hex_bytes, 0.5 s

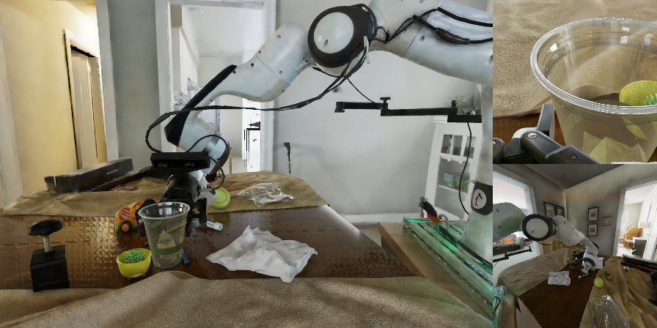R -162 223 499, -3 31 -95, -100 2 4, 88. Camera 282, 0 17 99, 100 0 0

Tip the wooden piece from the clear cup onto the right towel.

7F980080B7FD800801007
